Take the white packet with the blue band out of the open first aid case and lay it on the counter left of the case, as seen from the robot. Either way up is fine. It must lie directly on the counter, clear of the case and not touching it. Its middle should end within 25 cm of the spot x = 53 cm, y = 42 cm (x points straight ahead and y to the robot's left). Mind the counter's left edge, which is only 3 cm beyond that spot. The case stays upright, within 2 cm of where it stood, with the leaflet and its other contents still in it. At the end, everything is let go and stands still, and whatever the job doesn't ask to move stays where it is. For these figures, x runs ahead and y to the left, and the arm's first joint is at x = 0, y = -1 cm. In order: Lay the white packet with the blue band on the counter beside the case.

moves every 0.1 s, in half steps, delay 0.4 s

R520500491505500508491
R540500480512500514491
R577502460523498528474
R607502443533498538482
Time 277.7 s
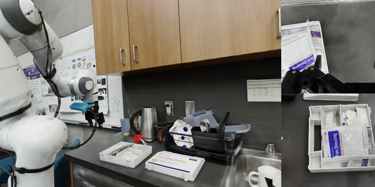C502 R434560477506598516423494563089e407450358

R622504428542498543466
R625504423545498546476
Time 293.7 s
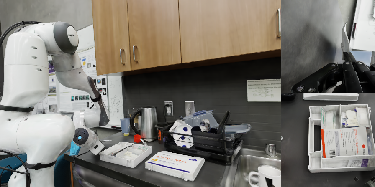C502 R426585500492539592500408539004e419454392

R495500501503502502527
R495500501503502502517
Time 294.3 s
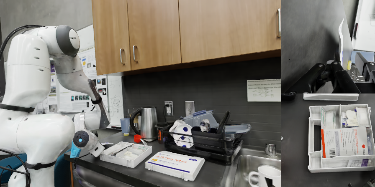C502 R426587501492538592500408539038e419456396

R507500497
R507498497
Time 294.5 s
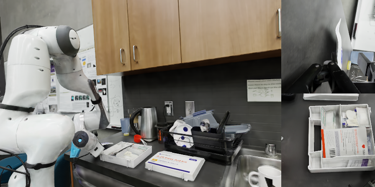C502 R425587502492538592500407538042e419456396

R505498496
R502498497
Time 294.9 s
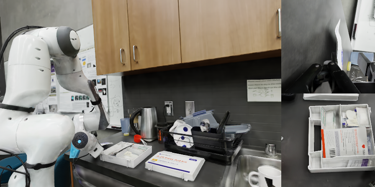C502 R425587502492537592500407537042e419456397

R502502450467500497500
R501490440464498497500
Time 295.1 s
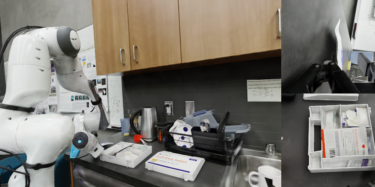C502 R425587502492537592500407537042e419456397

R501460440472498500500
R498438441478498501500
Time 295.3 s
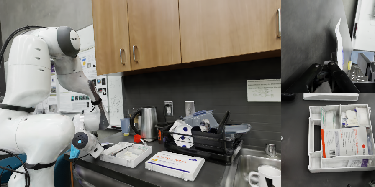C502 R425589501493539592500408539042e419456396

R498398450485496502500
R495368457487496502500
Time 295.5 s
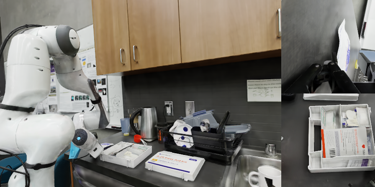C502 R426591497494547588499412547042e419455394

R493386468492496502500
R493418480
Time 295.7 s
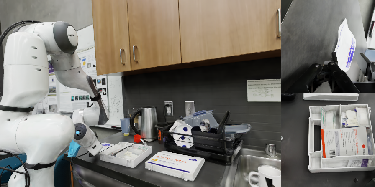C502 R427589493495553584499415553042e419453389

R492456486
R492486486
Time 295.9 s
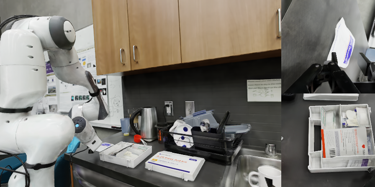C502 R427584490495557582499418557042e419451382

R491500488495496501500
R490500489495496501500
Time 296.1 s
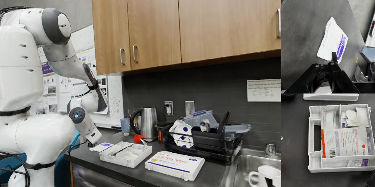C502 R427576489495558581499418558042e420450374

R492496493
R496494495
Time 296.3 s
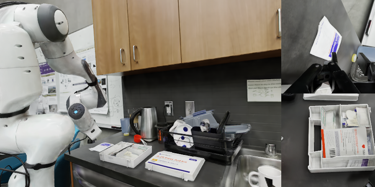C502 R428572489495557582499418557042e420450370

R501492498
R504492500
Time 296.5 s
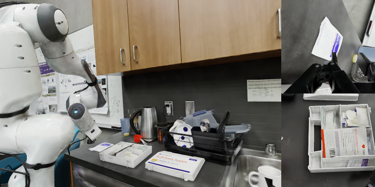C502 R427573488495558581499418558042e420450369

R506496501
R503498502
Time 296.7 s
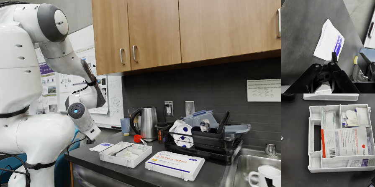C502 R426573487494559580499419559042e420450369

hold
hold
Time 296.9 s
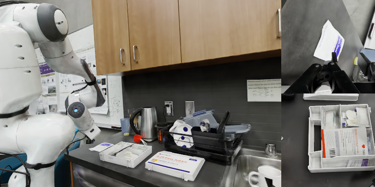C502 R426573487493559580498419559042e420450369

hold
hold
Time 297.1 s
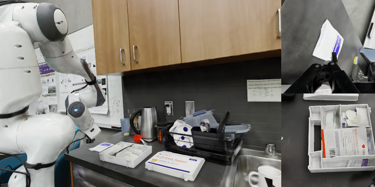C502 R426572487493559581499419559042e420450368

hold
hold
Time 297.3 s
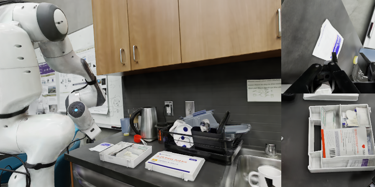C502 R426572487493559581499419559042e420450368

hold
hold
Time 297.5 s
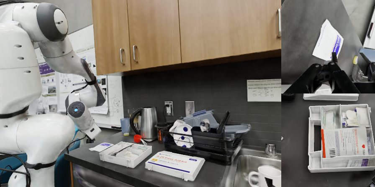C502 R426572487493559581499419559042e420450368

hold
hold
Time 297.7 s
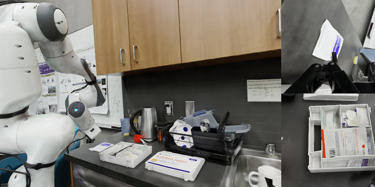C502 R426572487493559581499419559042e420450368

hold
hold
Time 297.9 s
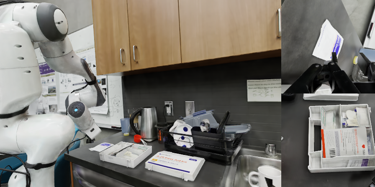C502 R426572487493559581499419559042e420450368

hold
hold
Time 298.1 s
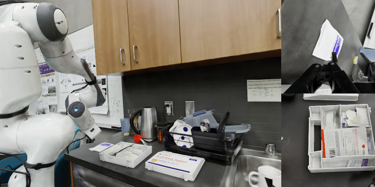C502 R426572487493559581499419559042e420450368

done
